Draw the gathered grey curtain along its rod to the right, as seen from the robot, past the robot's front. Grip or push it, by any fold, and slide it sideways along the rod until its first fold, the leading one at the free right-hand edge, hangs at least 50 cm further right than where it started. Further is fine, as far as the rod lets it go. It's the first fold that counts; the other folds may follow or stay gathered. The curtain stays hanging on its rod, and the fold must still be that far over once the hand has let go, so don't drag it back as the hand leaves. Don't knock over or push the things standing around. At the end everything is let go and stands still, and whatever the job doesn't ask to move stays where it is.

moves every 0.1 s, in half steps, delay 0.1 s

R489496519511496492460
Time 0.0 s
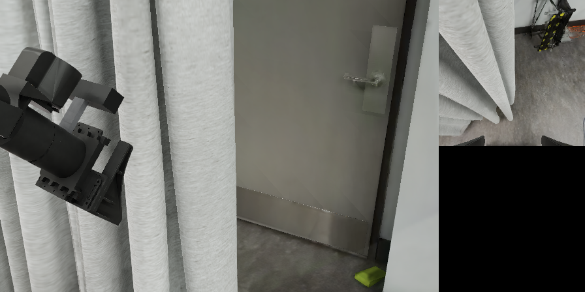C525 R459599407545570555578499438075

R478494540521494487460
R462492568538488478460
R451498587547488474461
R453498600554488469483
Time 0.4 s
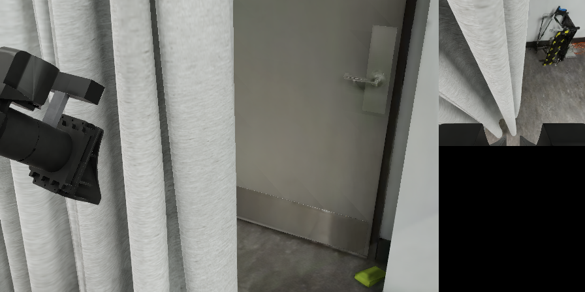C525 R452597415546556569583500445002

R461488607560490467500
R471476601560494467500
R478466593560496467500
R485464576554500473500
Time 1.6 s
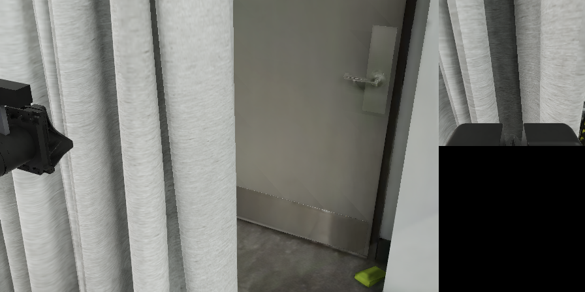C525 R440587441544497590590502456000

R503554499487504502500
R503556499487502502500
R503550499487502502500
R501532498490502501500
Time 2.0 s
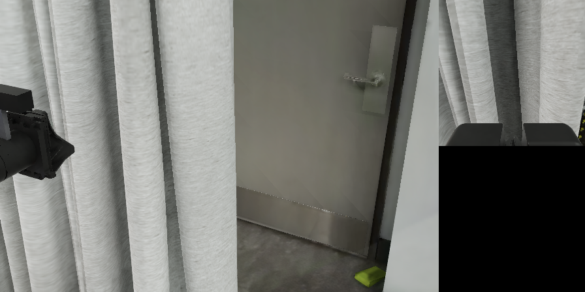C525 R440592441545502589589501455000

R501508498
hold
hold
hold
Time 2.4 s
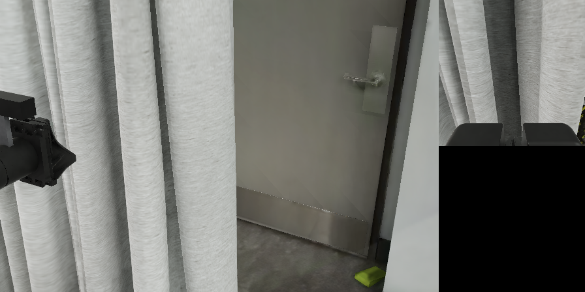C525 R441593441545502589589500455000

R512500523
R525500546500502500500
R552498584500504500500
R569480610505506498500
R605460582511510497500
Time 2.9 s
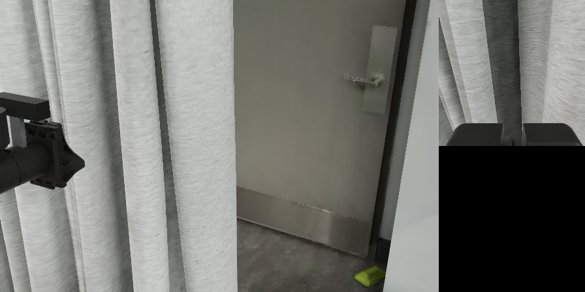C525 R446600450547510588588498453000

R625450543516512495500
R636450487516512495500
R633456462515510494500
R626464451512506495500
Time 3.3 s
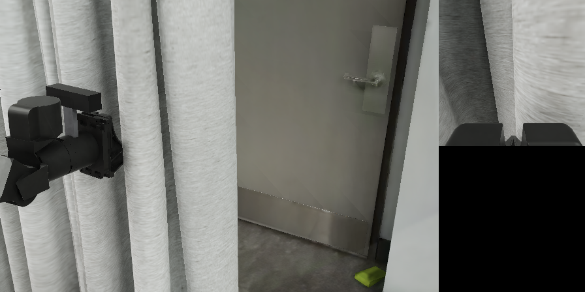C525 R464598452553508584585500447000

R643464438510514494500
R653466432510518494500
R653464432508518493500
R651464431508518493500
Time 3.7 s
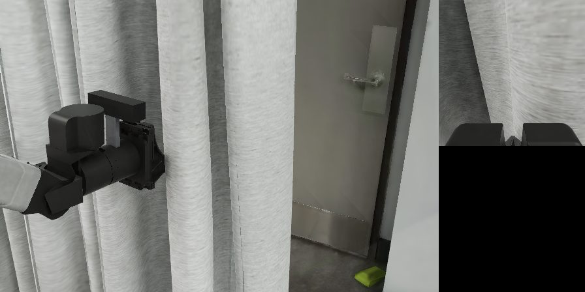C525 R485598441559508580580501440000

R649464430509518491500
R648466427507518492500
R649468426507518492500
R650470424507518492500
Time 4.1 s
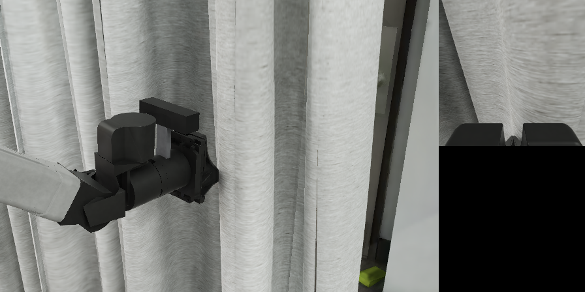C525 R506598430566507575575502434000

R651472422505518491500
R650474421504518493500
R648476420503518495500
R646476419503518495500
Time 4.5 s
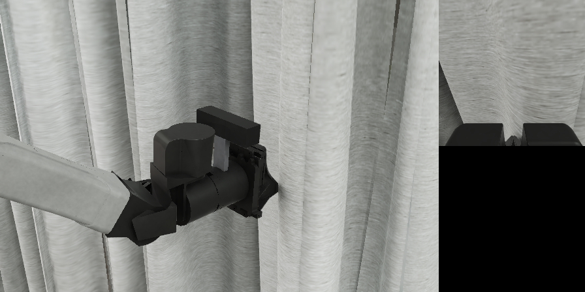C525 R528597419573505568568502427000

R645478416503518495500
R645480416503518495500
R645484414502518497500
R632486420502518497500
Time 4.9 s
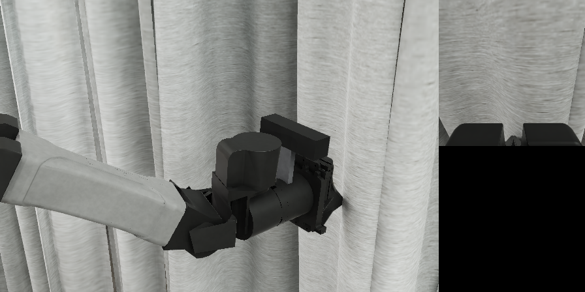C525 R550596408578504562562502421000

R616488428501516498500
R587490443501512498500
R565490458501508498500
R538492473
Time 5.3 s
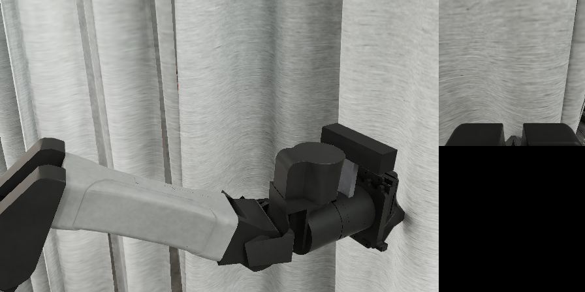C525 R565596399583504556556502417000

R525492484
R516492488
R515490490
R515490490
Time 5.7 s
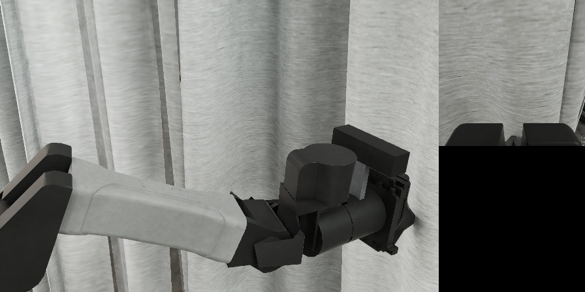C525 R566596398583505555555502417000

R515490490
R513490489
R509492489
R507492488
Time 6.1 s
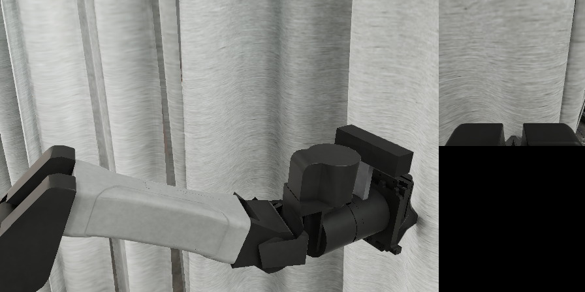C525 R568596398583504556556502417000

R505492491
R505492496
R503494499
R501496503
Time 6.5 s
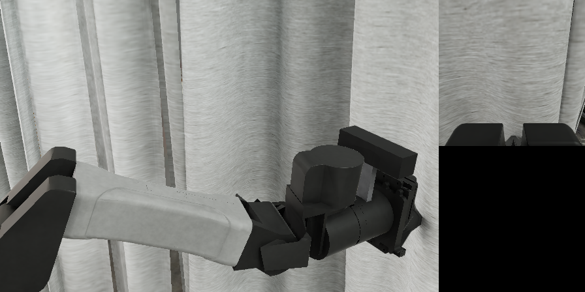C525 R568595397583504555555502417000

R499498502
hold
R475498484500502500540
R452498466500504500540
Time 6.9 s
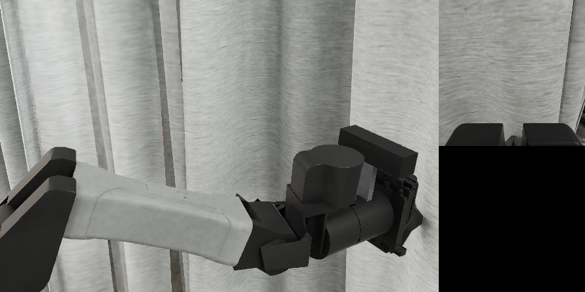C525 R568596397583503556556502417007

R419498441500508500540
R395480421499510497540
R392446426501508489527
R403422441503506483517
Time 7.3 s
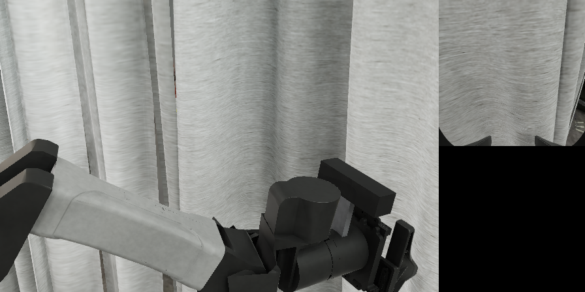C525 R556605385586511551550505414075

R422424463504502481500
R435448477502500488500
R450474490501498494500
R460490498
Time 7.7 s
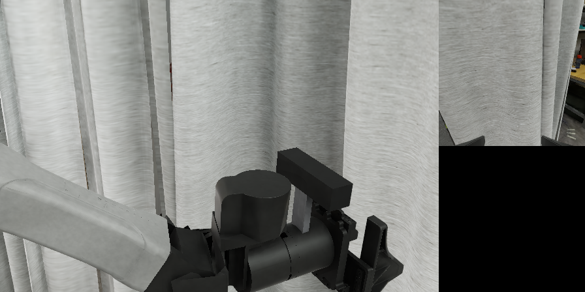C525 R549595379588503548548502412074

R467494502
R470488504
R469484506
R469484506
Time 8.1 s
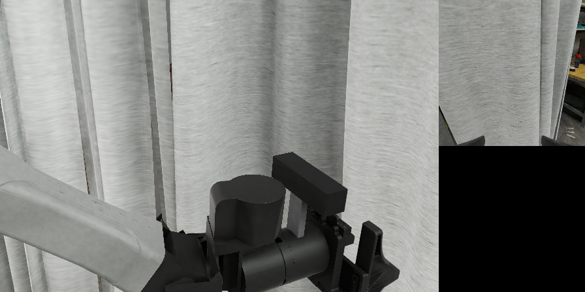C525 R548597379588503548548502412074

R469484506
R475482507
R484484507
R492496507
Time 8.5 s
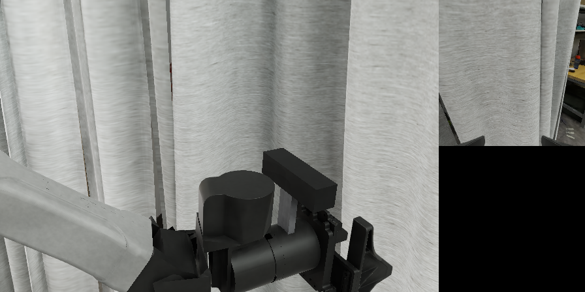C525 R545593378588502548548501412074

R494510506
R497516505
R499514506
R500508504
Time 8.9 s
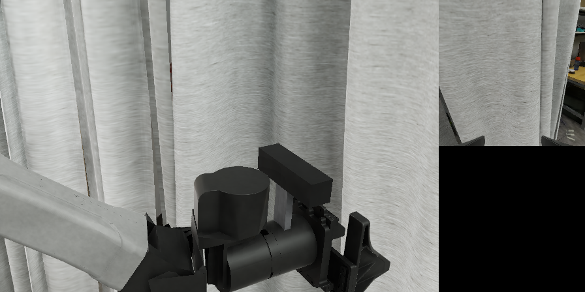C525 R545593378588502548548501412074

R501508503
R502508501
R502508501
R502508501
R502508501
R502506501
R503506499
R503506499
R502506501
R502506501
R503506499
R503504499
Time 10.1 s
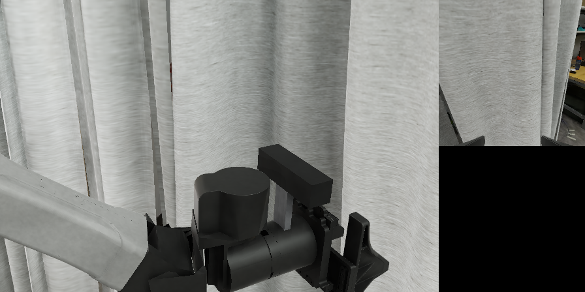C525 R544594378587502548548502413074

hold
hold
hold
hold
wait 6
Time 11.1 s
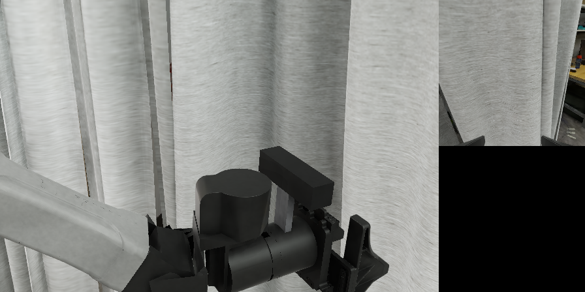C525 R545595378587503548548502413074

R500496500
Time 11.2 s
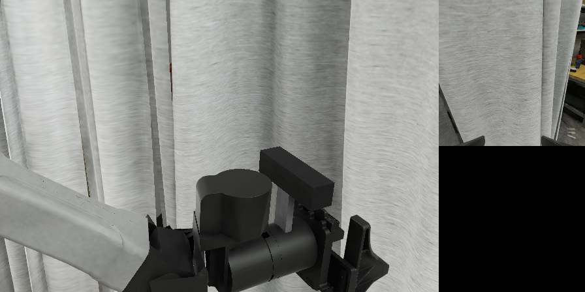C525 R545595378587503548548502413074

done
